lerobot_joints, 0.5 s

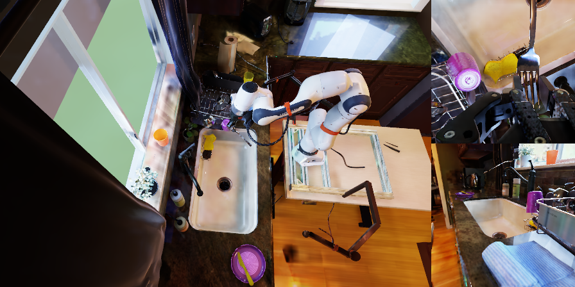R joints 4 -17 -1 -132 1 127 29, 507 31 281, 18 1 -98, 45 89 9, 26. Camera 518 752 1428, 5 -46 -89, -99 -11 0
{"j1.pos": 4.2, "j2.pos": -17.4, "j3.pos": -0.9, "j4.pos": -132.5, "j5.pos": 0.5, "j6.pos": 126.7, "j7.pos": 29.4, "grip.pos": 29}

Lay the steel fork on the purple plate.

{"j1.pos": 10.2, "j2.pos": -13.4, "j3.pos": 10.2, "j4.pos": -129.8, "j5.pos": 6.4, "j6.pos": 123.0, "j7.pos": 53.1, "grip.pos": 0}
